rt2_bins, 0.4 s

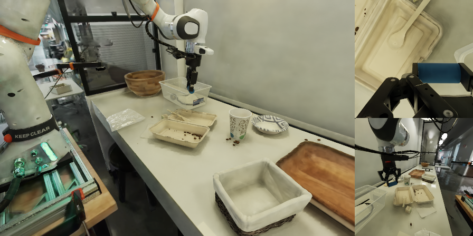R 646 -63 157, -14 6 -99, 56 83 -3, 59. Camera 34 -681 430, 57 68 -45, 75 -66 -5

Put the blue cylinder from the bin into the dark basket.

0 110 94 127 126 127 104 201
